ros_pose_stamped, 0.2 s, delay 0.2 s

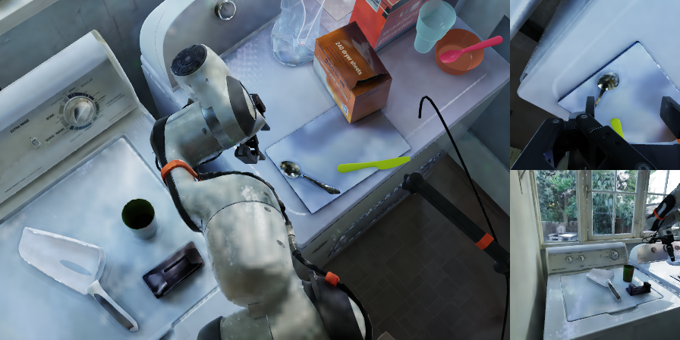R 560 -348 142, -28 -23 -93, 62 -79 1, 63. Camera 216 -5 1295, 25 -24 -94, -68 -73 0
pose: {position: {x: 0.5602, y: -0.3480, z: 0.1419}, orientation: {x: 0.928, y: 0.321, z: -0.176, w: 0.066}}
gripper: {position: 0.0627}

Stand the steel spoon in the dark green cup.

pose: {position: {x: 0.5454, y: -0.3662, z: 0.1116}, orientation: {x: 0.956, y: 0.224, z: -0.186, w: 0.047}}
gripper: {position: 0.0629}
